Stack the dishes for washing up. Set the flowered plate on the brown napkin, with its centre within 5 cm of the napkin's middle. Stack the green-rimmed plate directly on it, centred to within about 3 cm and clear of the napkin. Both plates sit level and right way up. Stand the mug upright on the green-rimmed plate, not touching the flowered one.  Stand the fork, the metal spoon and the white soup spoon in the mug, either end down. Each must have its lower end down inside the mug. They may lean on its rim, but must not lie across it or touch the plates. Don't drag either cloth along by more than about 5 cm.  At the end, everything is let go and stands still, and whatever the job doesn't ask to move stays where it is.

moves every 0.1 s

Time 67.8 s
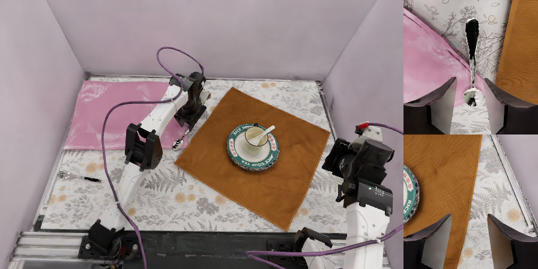C558 R611670331530559575593501462049 L491711384508599514586500449038

L504518501
L503514498
L502513498
L503509499
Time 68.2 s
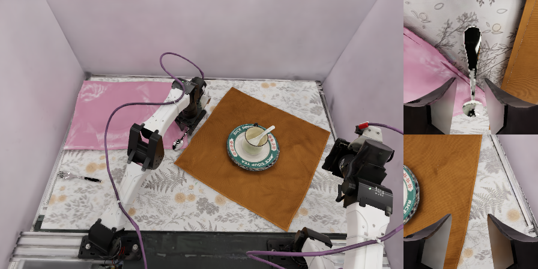C558 R611670331530559575593501462049 L491717384507599511586500450038

L504499502
L504499502
L504499502
L504499502
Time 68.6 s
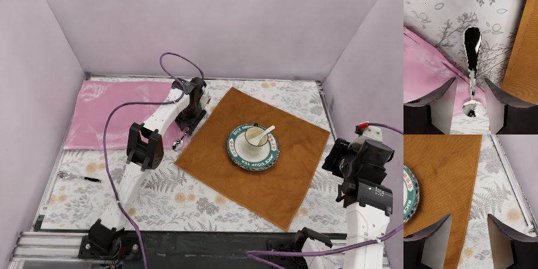C558 R611670331530559575593501462049 L491717384507599511586500450038

L504499502
L504499502
L504499502
L503499502
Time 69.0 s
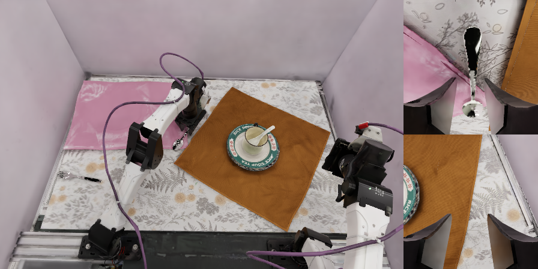C558 R611670331530559575593501462049 L491717384507599512587500450038

L503499502
L502499502
L502499502
hold
